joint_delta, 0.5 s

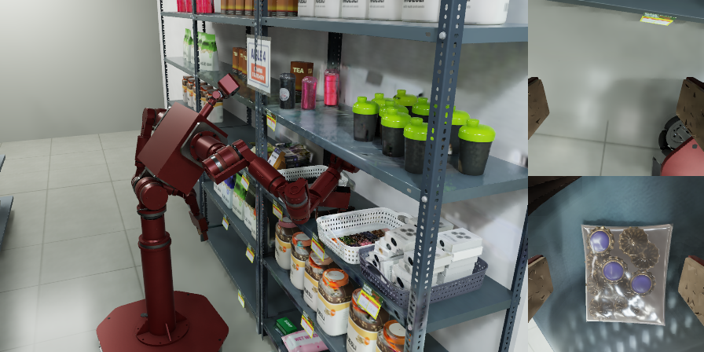R joints -27 18 91 -106 91 109 -34, 551 -512 31, 7 23 -97, 83 -55 -7, 74. L joints 63 89 -75 -78 8 53 -19, 383 405 -416, 23 0 -97, 1 -100 0, 74. Base. Head -30 56. Camera -480 -1849 814, 46 82 -34, 87 -49 0

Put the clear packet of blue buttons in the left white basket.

R642608353492309631523495 E500500
